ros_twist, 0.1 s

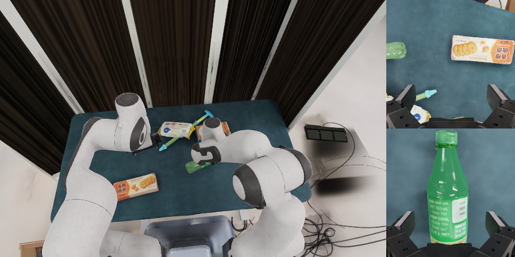R 472 -90 81, -1 0 -100, -92 -40 1, 85. L 375 200 361, 0 0 -100, -32 95 0, 85. Camera -83 17 1212, 55 -2 -83, -3 -100 1

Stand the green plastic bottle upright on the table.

right_twist: {linear: {x: 0.000, y: 0.000, z: -0.097}, angular: {x: 0.00, y: -0.04, z: 0.03}}
right_gripper: {position: 0.085}
left_twist: {linear: {x: 0.000, y: 0.000, z: 0.000}, angular: {x: 0.00, y: 0.00, z: 0.00}}
left_gripper: {position: 0.085}
